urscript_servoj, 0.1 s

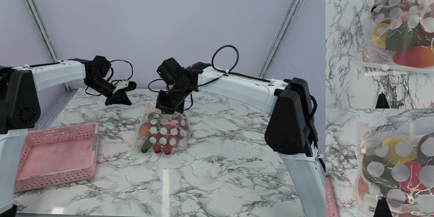R joints 45 131 122 -52 -1 50, 401 -5 140, 34 35 -87, -3 -93 -38, 0. L joints -16 132 115 -51 41 71, 471 147 125, 9 -70 -71, -99 4 -17, 0. Camera -89 2 574, 76 -1 -65, 0 -100 2
servoj([0.7822, 2.2933, 2.1370, -0.9107, -0.0116, 0.8772]) # right
rq_move(255) # right
servoj([-0.2829, 2.2986, 2.0056, -0.8960, 0.7077, 1.2456]) # left
rq_move(255) # left

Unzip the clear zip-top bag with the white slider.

servoj([0.7762, 2.3483, 2.1093, -0.9869, -0.0132, 0.8780]) # right
servoj([-0.2821, 2.2906, 1.9999, -0.8901, 0.7107, 1.2459]) # left
